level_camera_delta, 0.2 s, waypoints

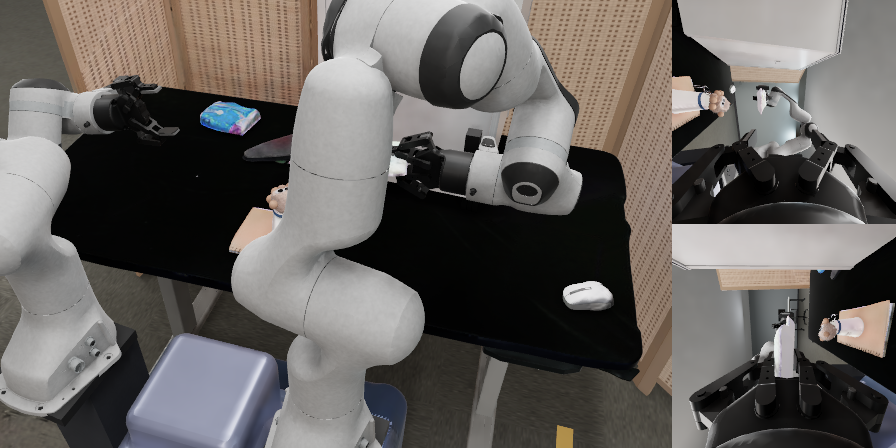R 90 658 925, -93 3 35, 3 100 -2, 25. L -335 644 1066, 91 -23 -34, -22 -97 8, 85. Camera 936, 0 66 75, 100 0 0

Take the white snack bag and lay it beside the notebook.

R542506490500497498500 L480493504500501499501
